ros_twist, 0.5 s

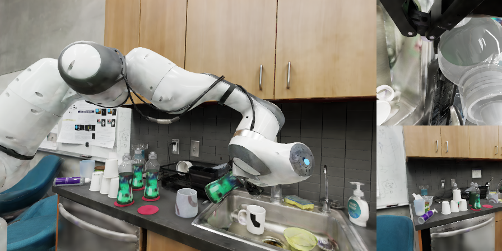R 546 -451 311, 77 52 -37, -3 61 79, 69. Camera -163 -563 499, 91 41 0, 41 -91 4

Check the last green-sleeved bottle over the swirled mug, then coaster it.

twist: {linear: {x: -0.011, y: 0.141, z: 0.010}, angular: {x: 0.55, y: 0.11, z: 0.11}}
gripper: {position: 0.030}
